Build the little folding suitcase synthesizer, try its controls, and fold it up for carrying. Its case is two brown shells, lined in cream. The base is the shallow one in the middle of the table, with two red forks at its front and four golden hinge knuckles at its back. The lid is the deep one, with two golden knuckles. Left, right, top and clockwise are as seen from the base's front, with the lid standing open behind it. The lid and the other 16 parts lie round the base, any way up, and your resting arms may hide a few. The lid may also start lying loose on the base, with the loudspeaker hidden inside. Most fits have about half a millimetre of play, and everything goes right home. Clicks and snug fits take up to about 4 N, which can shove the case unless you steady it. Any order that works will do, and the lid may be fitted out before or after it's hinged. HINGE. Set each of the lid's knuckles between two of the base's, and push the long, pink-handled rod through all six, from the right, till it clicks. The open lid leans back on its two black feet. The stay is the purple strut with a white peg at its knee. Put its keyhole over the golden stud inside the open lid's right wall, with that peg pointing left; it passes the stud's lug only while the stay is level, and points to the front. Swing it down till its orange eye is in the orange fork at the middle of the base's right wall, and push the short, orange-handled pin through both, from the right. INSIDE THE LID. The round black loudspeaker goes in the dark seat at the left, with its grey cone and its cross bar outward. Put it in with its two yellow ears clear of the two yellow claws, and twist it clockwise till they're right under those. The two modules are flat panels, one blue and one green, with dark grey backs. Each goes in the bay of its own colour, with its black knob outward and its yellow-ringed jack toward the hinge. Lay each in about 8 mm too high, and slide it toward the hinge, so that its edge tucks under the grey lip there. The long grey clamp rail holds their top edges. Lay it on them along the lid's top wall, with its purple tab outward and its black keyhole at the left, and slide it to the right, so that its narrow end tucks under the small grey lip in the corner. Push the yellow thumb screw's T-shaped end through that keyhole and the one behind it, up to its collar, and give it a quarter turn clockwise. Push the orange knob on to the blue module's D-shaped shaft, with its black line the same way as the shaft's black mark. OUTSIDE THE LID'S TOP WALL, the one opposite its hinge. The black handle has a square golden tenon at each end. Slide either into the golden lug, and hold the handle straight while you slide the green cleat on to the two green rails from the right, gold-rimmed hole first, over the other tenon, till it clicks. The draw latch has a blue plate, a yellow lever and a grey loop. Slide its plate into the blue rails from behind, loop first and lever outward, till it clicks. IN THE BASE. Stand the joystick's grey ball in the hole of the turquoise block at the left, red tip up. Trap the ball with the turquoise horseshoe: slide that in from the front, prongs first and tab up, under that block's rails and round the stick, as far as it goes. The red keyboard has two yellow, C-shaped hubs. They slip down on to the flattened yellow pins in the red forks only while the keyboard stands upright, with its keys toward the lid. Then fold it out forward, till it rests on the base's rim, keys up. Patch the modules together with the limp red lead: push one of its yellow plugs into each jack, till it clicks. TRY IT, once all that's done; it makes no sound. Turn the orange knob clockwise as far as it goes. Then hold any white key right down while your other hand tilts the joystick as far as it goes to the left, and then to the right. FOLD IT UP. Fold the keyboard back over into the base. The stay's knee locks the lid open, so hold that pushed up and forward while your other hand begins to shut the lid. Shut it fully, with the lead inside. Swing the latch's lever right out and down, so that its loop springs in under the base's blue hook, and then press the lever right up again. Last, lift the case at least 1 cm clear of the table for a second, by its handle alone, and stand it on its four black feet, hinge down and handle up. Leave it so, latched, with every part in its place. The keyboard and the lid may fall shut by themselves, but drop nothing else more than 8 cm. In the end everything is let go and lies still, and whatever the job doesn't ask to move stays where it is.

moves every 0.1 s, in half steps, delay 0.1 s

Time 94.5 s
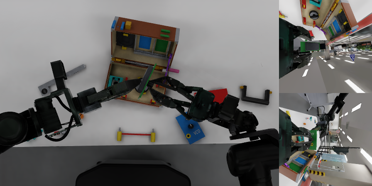C580 R509664285410509543543500590016e581654172 L502663285592510537514401493061e384620210

L456518497522506514490
L456530514529506520491
L471534525531508520500
Re512496502 L480534527531508518487
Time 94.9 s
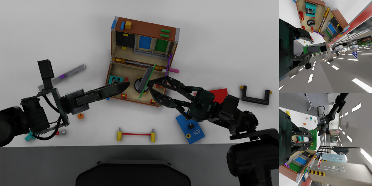C580 R509664285410509543543500590016e581654172 L495667287593514535524407473051e382618209

Re512496502 L480532527529506518488
R501506504490508508490 L480534527529506518479
R504510511482516519490 L480532527531508518484
R504512513479520524490 L480532527531506520478
